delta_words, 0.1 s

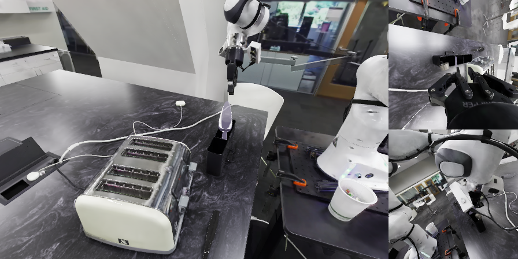R 163 299 730, -9 78 -61, -34 -60 -72, 32. Camera 550, 2 56 83, 100 -4 0

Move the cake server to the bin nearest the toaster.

R left 5 down 9 away 11 tipnear 1 open 1
